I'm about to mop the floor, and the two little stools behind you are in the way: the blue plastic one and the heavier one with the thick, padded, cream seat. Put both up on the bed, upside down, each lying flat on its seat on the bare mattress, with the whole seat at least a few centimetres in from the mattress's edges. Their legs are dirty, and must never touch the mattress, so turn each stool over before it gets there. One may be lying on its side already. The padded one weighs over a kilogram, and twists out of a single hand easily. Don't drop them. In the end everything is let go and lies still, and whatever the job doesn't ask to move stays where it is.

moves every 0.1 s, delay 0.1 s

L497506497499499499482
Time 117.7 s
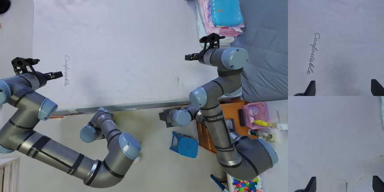C582 R581667335494588548599499514088 L379667302491587548598500519088

L493511494498499499482
L486523488495498498482
L479532482493497496490
L471546472490496494492
L464557464488494493500
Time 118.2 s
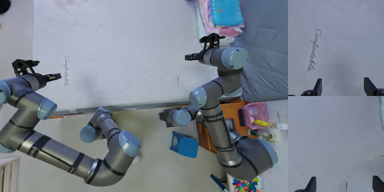C582 R581667335494588548599499514088 L375673299492589544598499521070

L459568453486493490500
L456575444485492489500
L457578435485492487500
L459580429485492485500
L464579423487492483500
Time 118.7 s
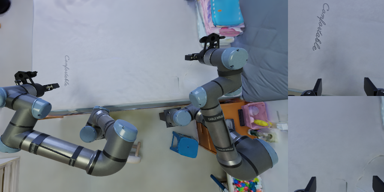C582 R581667335494588548599499514088 L362694284499595530595492529070

L468578418488492482500
L475575414490492481500
L481573410492492480500
L490570407494492479500
L497567405497491478500
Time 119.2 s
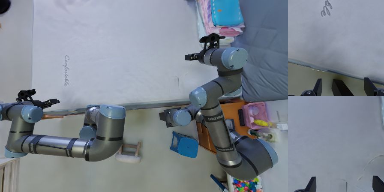C582 R581667335494588548599499514088 L353717258515597519590478539070

L505563403501491477500
L512560402504490477500
L521554402509490477500
L527550403512489478500
L535544405517488481500
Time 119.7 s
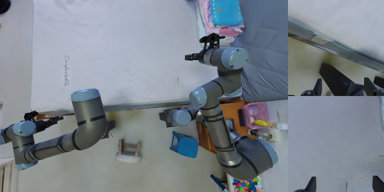C582 R581667335494588548599499514088 L355735229536590524578457546070

L540540406521487484500
L546535409525485488500
L550531411527484492500
L554527413529482498500
L557524415529481503500
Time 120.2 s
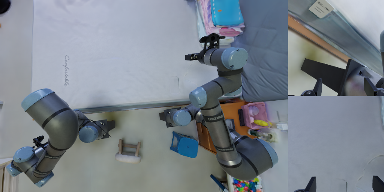C582 R581667335494588548599499514088 L367746200542576550563436544070

L562523417528479509500
L565522418526478513500
L570523421523478517500
L574524423520477520500
L579527427516477522500
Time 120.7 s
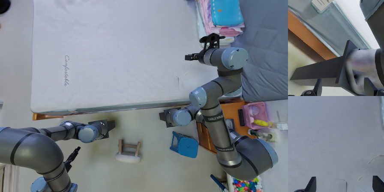C582 R581667335494588548599499514088 L386753176521561576561431539070

L584530431512476523500
L588533437508476524500
L592536441505476524500
L595540448501476524500
L597544453499476523500
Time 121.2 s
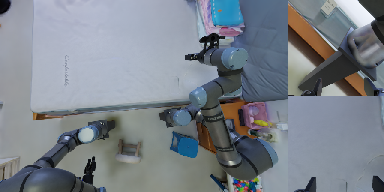C582 R581667335494588548599499514088 L411763156486554583566442548070

L599548460496477522500
L600551466494477520500
L600554472492477519500
L600557477491477518500
L599561483489477516500
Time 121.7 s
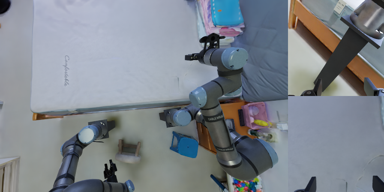C582 R581667335494588548599499514088 L443779144453551572562461568070

L598564488488477515500
L597567493487477514500
L595569497486478513500
L593573501485478511500
L591575504484478510500
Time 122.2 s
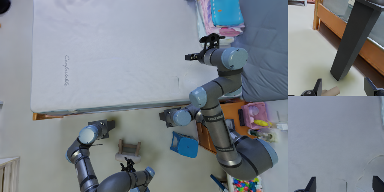C582 R581667335494588548599499514088 L469796141432550554550478584070

L588579507484478508500
L586581509483477507500
L582584511482477506500
L580586512482477505500
L576590513481477504500
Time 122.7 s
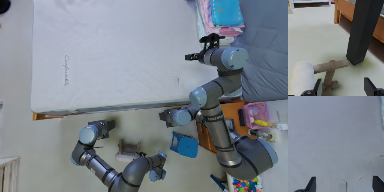C582 R581667335494588548599499514088 L495820143419551527530497595070

L572592513481477503500
L565592512481478502500
L559591511482478501500
L548583508484481500500
L539575505486483500500
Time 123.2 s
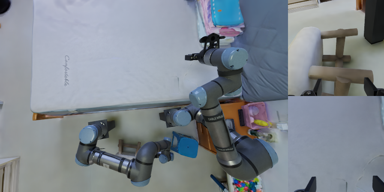C582 R581667335494588548599499514088 L515847147414551498507516598070

L527561502489487500500
L518549500492490500500
L510533500495493500500
L505520499497496500500
L503511500
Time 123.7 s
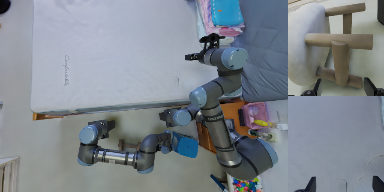C582 R581667335494588548599499514088 L521863147415551483496525597070

L502506500
L501503500
hold
hold
hold
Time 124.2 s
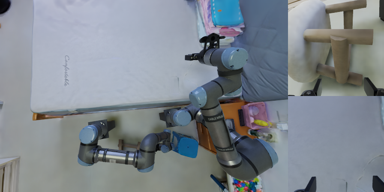C582 R581667335494588548599499514088 L521864147416551482495526596070

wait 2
L493503499
L487507497
L474514495501500500500
L464520492
L457524491502501499500
L453527491
L454527491
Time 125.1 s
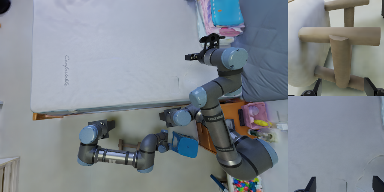C582 R581667335494588548599499514088 L513869145416551482495525597070

L456525492
L460523492
L464520493
L467518494
L470517494
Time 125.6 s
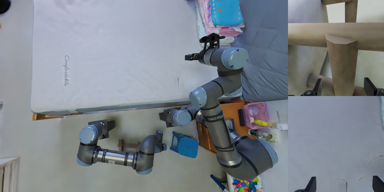C582 R581667335494588548599499514088 L501877143416552483496525597070

L473515495
L475514495
L482510497
L487506498
L492503499500500501460
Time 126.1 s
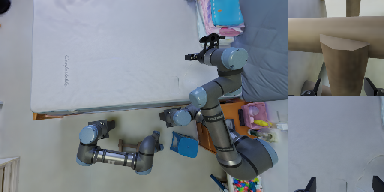C582 R581667335494588548599499514088 L494881142416552483496525597070

L495501499500500501460
L497501499500500501460
L498500499
L499500499500500500460
L500500500500500500460
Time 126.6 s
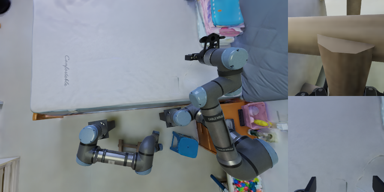C582 R581667335494588548599499514088 L493881141416551483496525597039

L500500500500500500461
L500500500500500500463
L500500500500500500463
L500500500500500500463
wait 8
L501495501502500498490
L501491501503500495490
L503482502506500490490
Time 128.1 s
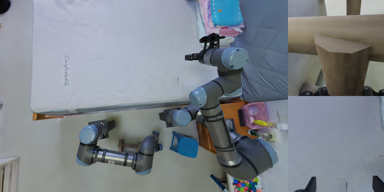C582 R581667335494588548599499514088 L493880141417552483496524597036

L505474503508500486490
L508464504511500481490
L510456505514499478490
L510450505516498474490
L511446506518498471490
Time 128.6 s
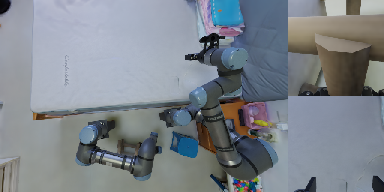C582 R581667335494588548599499514088 L494872142426567490499514599036

L510442506520497468490
L510440506522497465490
L508439505524496463490
L507439503525496462490
L504442501525495461490
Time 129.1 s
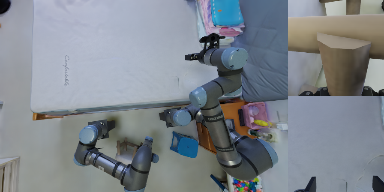C582 R581667335494588548599499514088 L496853144456590508497489599036

L502445499526495460490
L498450496526495460490
L495455493526496460490
L491460489526496461490
L488463486526497461490
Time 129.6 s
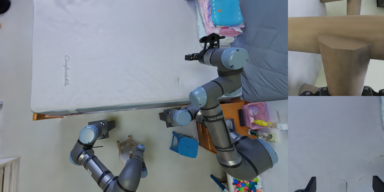C582 R581667335494588548599499514088 L495840143493594534483466592036

L484463483526498463490
L481462480525498463490
L481460480523499467490
L482459480520500470490
L485463482515500476490
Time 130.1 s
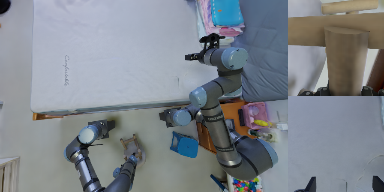C582 R581667335494588548599499514088 L489831139521581555468452582036

L488467485512501481490
L493476489508501487490
L497484492504501492490
L500490495502500495490
L502493497
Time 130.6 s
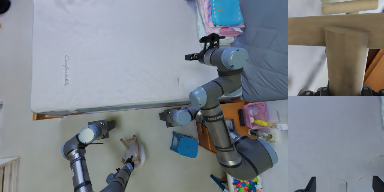C582 R581667335494588548599499514088 L486824136532571563461449577035

L502495497
L503496498
L503497498
L502498499
hold
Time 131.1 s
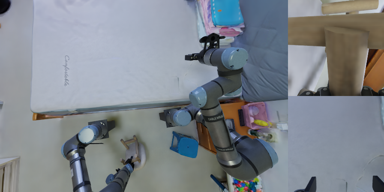C582 R581667335494588548599499514088 L486822135533570563460450577035

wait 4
L500494501
L500487502
L501474507501497501490
L501462511501494501490
L504448522502487502490
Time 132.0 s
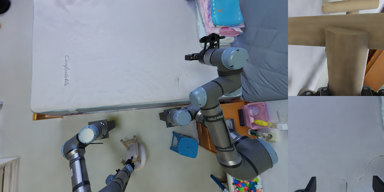C582 R581667335494588548599499514088 L487817136532570564459450576035

L505437531502480502490
L508428543503472503490
L510422552503466503490
L511420560503461504490
L512420565503458504490
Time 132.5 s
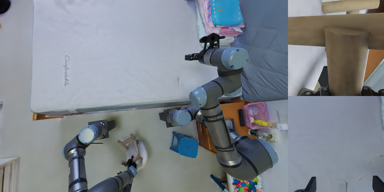C582 R581667335494588548599499514088 L489798147514569571443447563035

L513421569503455505490
L513423571503453505490
L512425572503452506490
L512427573502451506490
L511428574502451507490
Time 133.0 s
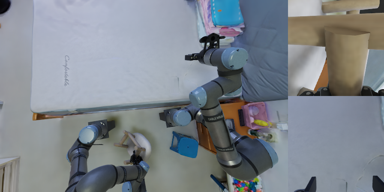C582 R581667335494588548599499514088 L494775168476567571424442529035

L510430575501450507490
L508431576500450507490
L507432577499450507490
L504434578498450507490
L502435579498450506490
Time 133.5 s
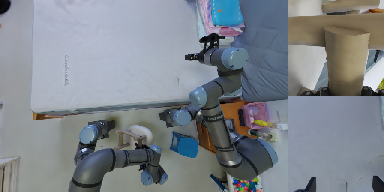C582 R581667335494588548599499514088 L497755191440563548424436488035

L499436579497450506490
L496438580497450506490
L493439580496450505490
L490440581496450505490
L486442581496450504490
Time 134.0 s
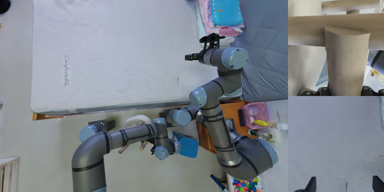C582 R581667335494588548599499514088 L497737215421560509443432455035

L483443582495450504490
L478445582495450503490
L475447582495450502490
L470449581495450502490
L467450581495450501490
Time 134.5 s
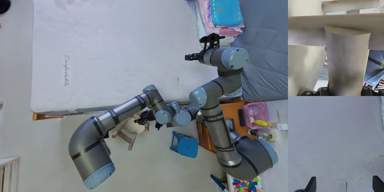C582 R581667335494588548599499514088 L491720240426557466474428436035

L463453581495450501490
L460454581495450500490
L456457580495450499490
L453459580496451499490
L449462580497451499490
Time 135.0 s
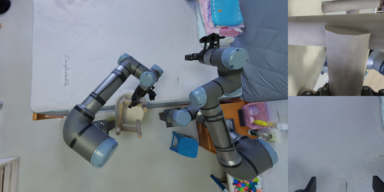C582 R581667335494588548599499514088 L478706267457555428511424436035

L446465579497451499490
L443469579497451499490
L441472579498450499490
L439477579498450499490
L437481580499450499490
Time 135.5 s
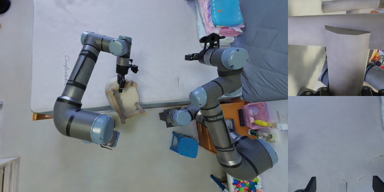C582 R581667335494588548599499514088 L463697289494554416538423448035

L435488580499451499490
L434495581499451499490
L434508579499453499490
L434521577499455500490
L439537564499463497490
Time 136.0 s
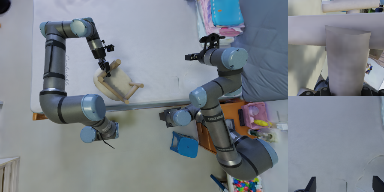C582 R581667335494588548599499514088 L442697315539553425558423475035

L444550553499470494490
L447554536498480488490
L449555522497488482490
L451552512497493478490
L453550506498497475490
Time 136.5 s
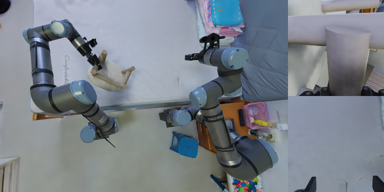C582 R581667335494588548599499514088 L425712326560546434552415488035

L456549503498498474490
L458548502498499474490
L462546501498499475490
L465544501498499476490
L471536501499499479490
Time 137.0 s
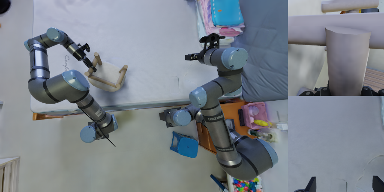C582 R581667335494588548599499514088 L414725327569530434531405489036

L476530501499500482490
L484520500499500488490
L490513500499500492490
L495507500499500496490
L498504500
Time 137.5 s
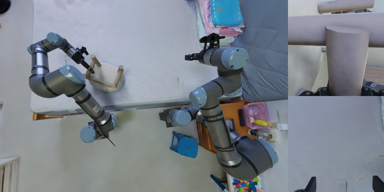C582 R581667335494588548599499514088 L408732327573520434517402490036

L500502500
hold
hold
hold
hold
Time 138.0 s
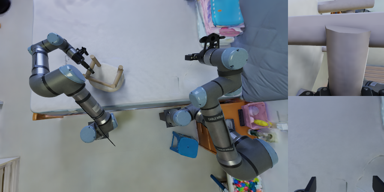C582 R581667335494588548599499514088 L408733327573518434516402491036

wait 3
L500501501
L500502500
L500503500
L500504500
L500505500
L500505500
L500505500
L500505500
L500505500
L500505500
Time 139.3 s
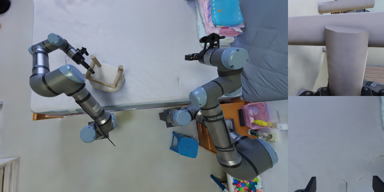C582 R581667335494588548599499514088 L408734327573518434516402491036

L500505499
L500506499
L500506499
L500505500
L500505500
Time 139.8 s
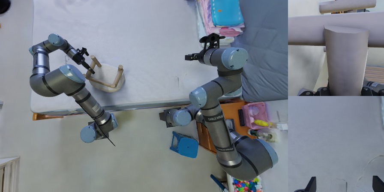C582 R581667335494588548599499514088 L408735327573518434516402491036

L500505500
L500506500
L500506500
L500506499
L500506499
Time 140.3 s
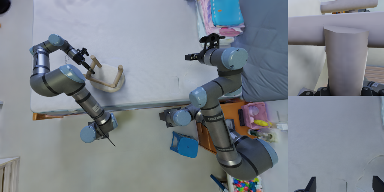C582 R581667335494588548599499514088 L408736327573518434516402491036

L500506499
L500500500
hold
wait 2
L500500500500500500536
L500500500500500500536
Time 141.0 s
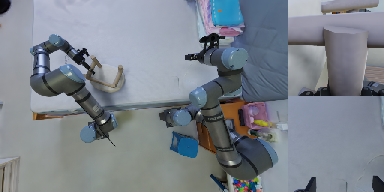C582 R581667335494588548599499514088 L408736327573518434516402491035

L500500500500500500536
L500501500500500500536
L500501500500500500534
L500501500500500500519
hold
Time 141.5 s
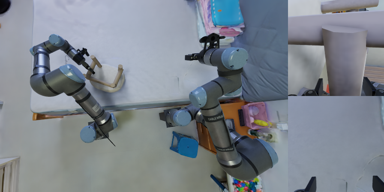C582 R581667335494588548599499514088 L408736327573518434516402491071

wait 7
L495498504
L490497509
L480494518
L472492525
L464489532
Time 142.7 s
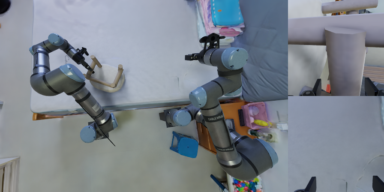C582 R581667335494588548599499514088 L405735330573518434516402491072

L459487536
L456482538
L455479540
L458473536
L462469533
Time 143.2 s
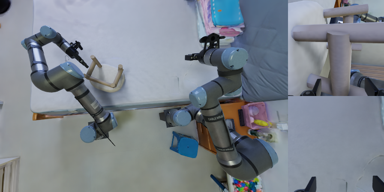C582 R581667335494588548599499514088 L393731341573518434516402491072

L470469525
L478471518
L486478511
L491486506
L495492503
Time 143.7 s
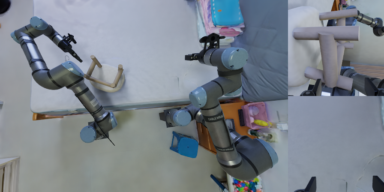C582 R581667335494588548599499514088 L386723347573518434516402491072

L497496501
L498498500
L498498500
hold
hold
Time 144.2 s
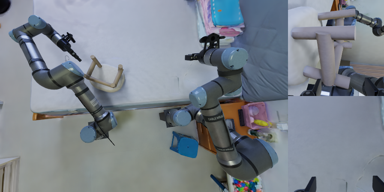C582 R581667335494588548599499514088 L385721348573518434516402491072

hold
hold
hold
hold
R496505498498498499461
R493510496497497499461
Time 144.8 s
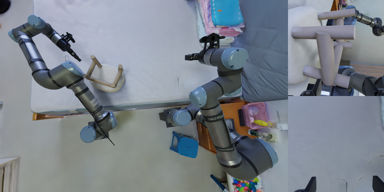C582 R581667335494588548599499514088 L385721348573518434516402491072

R485522492493493498461
R478532488490490497490
R468546481486485495477
R460557475483481494492
R453567468479477493500
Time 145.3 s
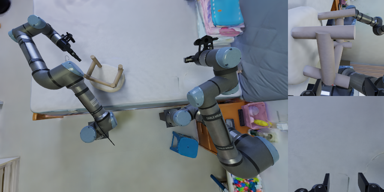C582 R575676332493592539597498524049 L385721348573518434516402491072

R448575461477474492500
R447579454474472491500
R447581449473470490500
R449581443472469490500
R452580439472469489500
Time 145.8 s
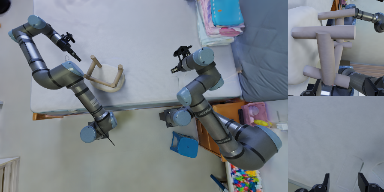C582 R559699319494599512586499550049 L385721348573518434516402491072

R456579433472469488500
R459577430472468488500
R464575425472468487500
R468573422472468487500
R474570419471468486500
